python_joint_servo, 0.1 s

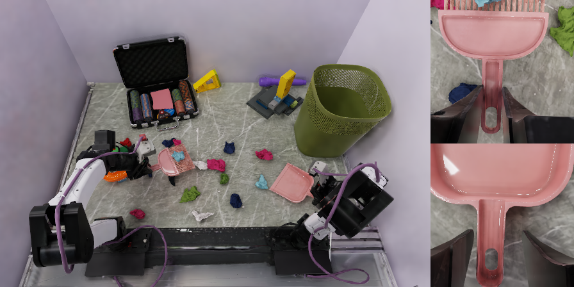R joints -52 80 38 -58 -32 -107, 149 -396 35, 32 44 -84, 79 -61 -2, 56. L joints 4 67 37 -36 46 58, 236 218 100, 33 -70 -63, -90 -43 1, 21. Camera -180 9 947, 52 -3 -85, -2 -100 3
right.servo_j([-0.907, 1.397, 0.656, -1.012, -0.551, -1.872])
right.gripper.move(0.056)
left.servo_j([0.073, 1.176, 0.648, -0.634, 0.807, 1.019])
left.gripper.move(0.021)

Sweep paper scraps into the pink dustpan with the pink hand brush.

right.servo_j([-0.911, 1.393, 0.664, -1.036, -0.594, -1.875])
left.gripper.move(0.000)
